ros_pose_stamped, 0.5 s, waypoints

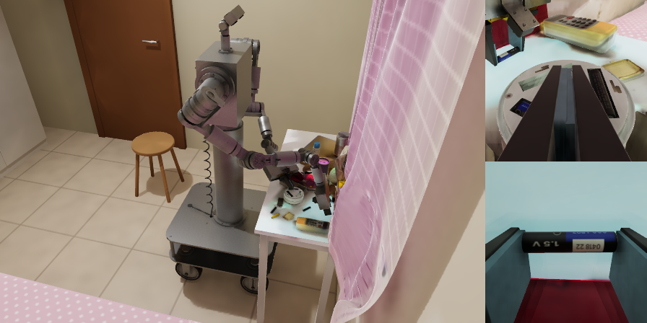R 538 -198 17, 33 4 -94, -8 100 1, 43. L 358 -134 68, 59 -75 -29, -79 -61 0, 0. Base. Camera 461 -1510 1138, -20 80 -56, 97 24 0
right_pose: {position: {x: 0.5384, y: -0.1979, z: 0.0167}, orientation: {x: -0.036, y: 0.985, z: 0.014, w: 0.166}}
right_gripper: {position: 0.0433}
left_pose: {position: {x: 0.3582, y: -0.1342, z: 0.0682}, orientation: {x: 0.722, y: -0.353, z: 0.535, w: 0.261}}
left_gripper: {position: 0.0000}
base: {forward: 0.0000, left: 0.0000, turn_left: 0.000}

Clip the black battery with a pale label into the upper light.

right_pose: {position: {x: 0.5161, y: -0.1964, z: 0.0492}, orientation: {x: -0.033, y: 0.985, z: 0.014, w: 0.169}}
right_gripper: {position: 0.0000}
left_pose: {position: {x: 0.3566, y: -0.1332, z: 0.0643}, orientation: {x: 0.724, y: -0.357, z: 0.530, w: 0.259}}
base: {forward: 0.0000, left: 0.0000, turn_left: 0.001}
